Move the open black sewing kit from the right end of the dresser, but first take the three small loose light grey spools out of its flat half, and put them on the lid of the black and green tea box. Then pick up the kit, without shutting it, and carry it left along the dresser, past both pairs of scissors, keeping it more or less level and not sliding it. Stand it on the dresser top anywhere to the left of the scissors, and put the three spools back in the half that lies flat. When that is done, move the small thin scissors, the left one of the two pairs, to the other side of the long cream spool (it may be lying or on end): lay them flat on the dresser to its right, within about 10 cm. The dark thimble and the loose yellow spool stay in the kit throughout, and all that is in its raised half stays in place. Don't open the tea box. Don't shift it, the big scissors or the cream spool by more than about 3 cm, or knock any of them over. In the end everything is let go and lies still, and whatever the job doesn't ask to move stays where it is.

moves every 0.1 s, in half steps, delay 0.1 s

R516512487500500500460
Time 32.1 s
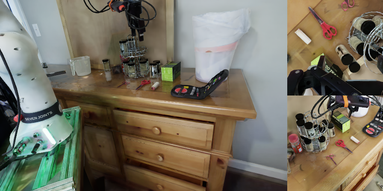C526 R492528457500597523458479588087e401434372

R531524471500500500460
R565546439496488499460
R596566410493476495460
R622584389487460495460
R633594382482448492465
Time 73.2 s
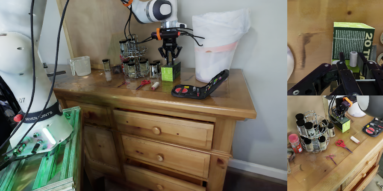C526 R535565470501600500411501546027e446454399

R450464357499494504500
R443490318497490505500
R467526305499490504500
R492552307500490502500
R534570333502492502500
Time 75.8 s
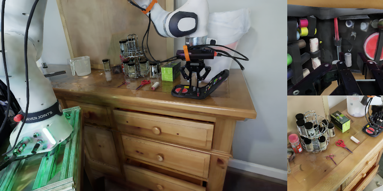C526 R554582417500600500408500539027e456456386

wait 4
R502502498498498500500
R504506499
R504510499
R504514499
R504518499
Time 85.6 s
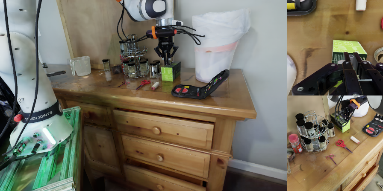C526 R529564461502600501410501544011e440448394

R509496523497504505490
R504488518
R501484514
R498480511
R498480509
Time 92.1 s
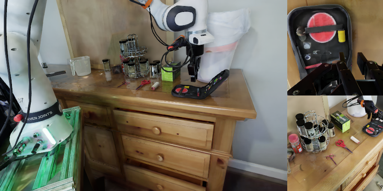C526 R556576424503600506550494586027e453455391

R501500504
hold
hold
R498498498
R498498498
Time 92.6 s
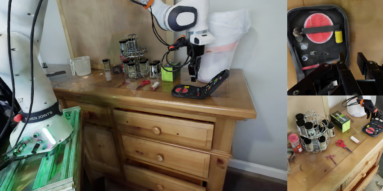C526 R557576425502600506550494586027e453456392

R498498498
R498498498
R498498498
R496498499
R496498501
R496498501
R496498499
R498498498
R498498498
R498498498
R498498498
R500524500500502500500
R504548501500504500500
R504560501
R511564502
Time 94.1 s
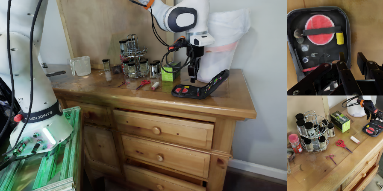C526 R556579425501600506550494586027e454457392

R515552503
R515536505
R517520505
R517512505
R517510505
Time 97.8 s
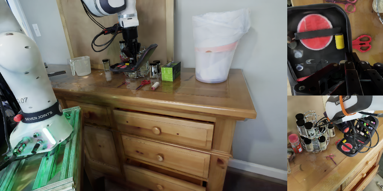C526 R479554448502600506551494586006e403434370

R314502537
R321510542
R331522550
R343530558
R354542565
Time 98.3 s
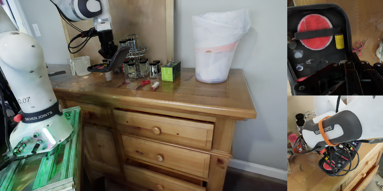C526 R447556461502600505551495586005e395434368

R362552572
R372568580
R380576589
R396578589
R412576588
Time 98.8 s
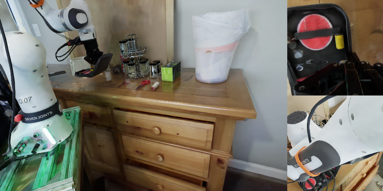C526 R422567476503600506552493585005e398435378

R436568575
R452560561
R469546545
R478536531
R487526517
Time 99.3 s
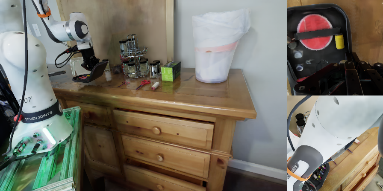C526 R413578488501600506553495585005e408438393

R491520506
R496514499
R499510496
R501504494
R501500494
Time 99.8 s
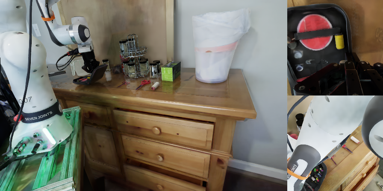C526 R412582489500600505553495585005e411440398

R503496493
R503496493
R502496491
R502496491
R502496491
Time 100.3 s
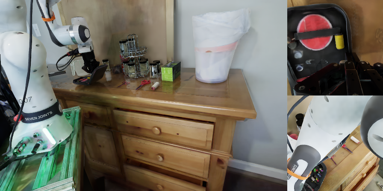C526 R412582490501600505552495585005e411440398

R502496491
R504496491
R504496491
R504494491
R505494493
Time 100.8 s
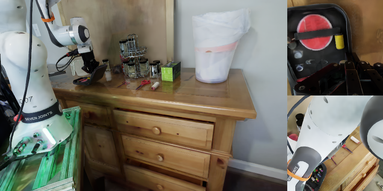C526 R412582489502600506552494585005e411440398

R503494493
R501496496
hold
hold
hold
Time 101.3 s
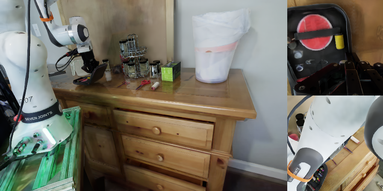C526 R412581488503600506552493585005e410439397

R496502503
R496502503
R496502503
R496502503
R496502503
R496502503
R496502503
R496502503
R498516502
R499530504
R499532504
R500532502
R503526504
R505522503
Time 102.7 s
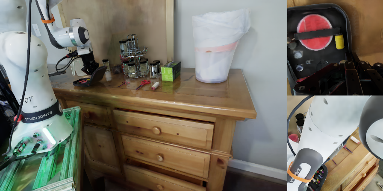C526 R411584488502600506552494585005e411440399

R507518505
R507518505
R507516505
R505516505
R507516505500500502521
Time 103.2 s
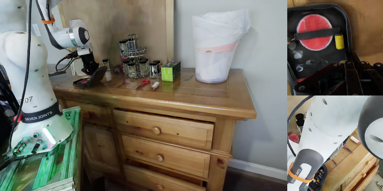C526 R411584488503600506552493585005e412440400

R507516505500500502521
R507516503500500500519
R504516501498498500509
R505512503
R501506504
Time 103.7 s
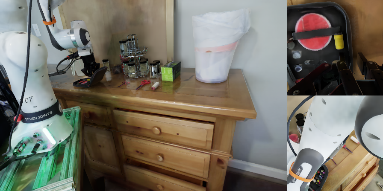C526 R412586488502600506552494585026e412441400

R501504504
R501504504
R501504504
R501504504
R501504504
R503482504
R503460504
R510416488500500500505
R518374468498500500505
R541346432497484496500
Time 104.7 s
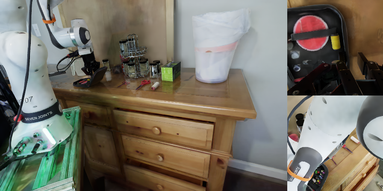C526 R412581490500600507553494584031e409439395

R561332401497468495500
R586348374497450495500
R602366356497440495500
R618394352497428496500
R622412360496420499500
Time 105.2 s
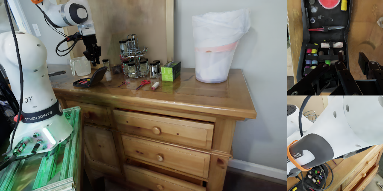C526 R429555475502600506527494596031e396434373

R627432373496412501500
R633446384494406501500
R646462400494402499500
R653472411491400498500
R661480431491400498500
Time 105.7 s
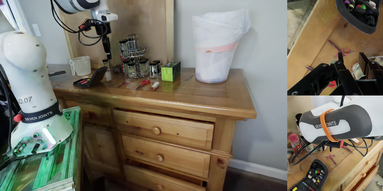C526 R457546456501600506471495596031e395435362

R667486450490402500500
R674498472488406501500
R680508489488412502500
R681520507488420502500
R683528523488428502500
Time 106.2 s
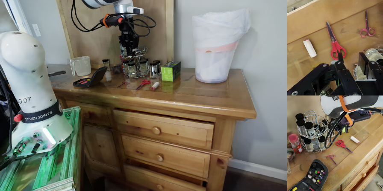C526 R488545450502600504425498566031e407435371

R682536539490446502500
R681540554491462504500
R661544566493476506500
R642544572497486507500
R604538566498492509500
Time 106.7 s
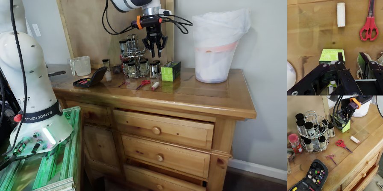C526 R520552456504600500412504547031e426441389

R576528558500494508500
R546516543500496510500
R527506533502496510500
R513500522502496510500
R505498515504496509500
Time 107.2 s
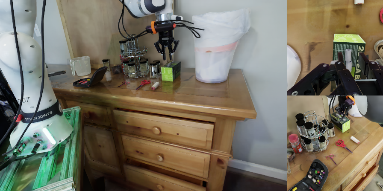C526 R531558464504600498412504546031e437448400

R498496511504496509500
R493494508504496509500
R491494506504498509500
R491492506504498509500
R491492506504498509500
R491492506504498509500
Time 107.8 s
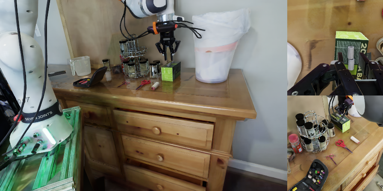C526 R532558464503600498411504546031e438449400

R493494506502498508500
R495496505
R496498503
hold
hold
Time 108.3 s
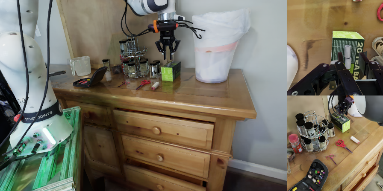C526 R531557465500600499411500545031e439450401

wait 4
R499526494
R496552491500498500500
R496562491
R499564494
R500544498
R500524502505500495500
